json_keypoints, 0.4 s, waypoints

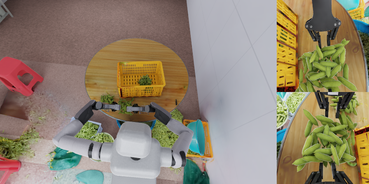R 437 72 71, 29 58 -76, 91 7 40, 18. L 437 204 79, 36 -54 -76, -91 -1 -42, 18. Camera -107 -1 1309, 51 2 -86, 9 -100 2
{"right": {"points": [401.9, 2.2, 162.2, 419.4, 70.3, 63.2, 453.8, 72.9, 78.2]}, "left": {"points": [393.6, 268.8, 170.9, 419.5, 204.2, 71.3, 454.0, 204.5, 87.3]}}

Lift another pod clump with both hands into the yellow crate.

{"right": {"points": [402.0, 1.8, 190.8, 421.1, 71.6, 93.3, 455.2, 74.0, 109.0]}, "left": {"points": [391.3, 257.0, 195.6, 415.4, 190.6, 96.8, 449.6, 190.4, 112.4]}}
